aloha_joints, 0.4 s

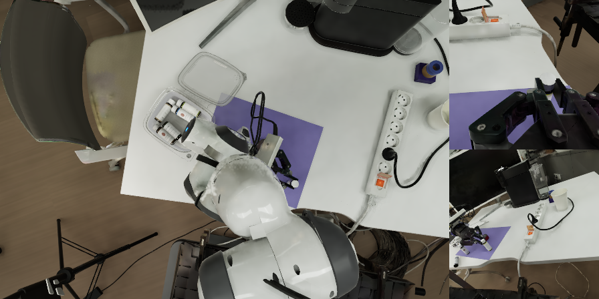R joints 23 34 5 -125 -43 105 -14, 376 23 73, -22 -84 -50, -97 25 0, 20. Camera 328 192 1159, 10 3 -99, 17 -99 -1
[0.406, 0.601, 0.083, -2.187, -0.759, 1.827, -0.242, 0.23]

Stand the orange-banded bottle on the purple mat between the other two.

[0.405, 0.555, 0.093, -2.200, -0.744, 1.803, -0.266, 0.47]
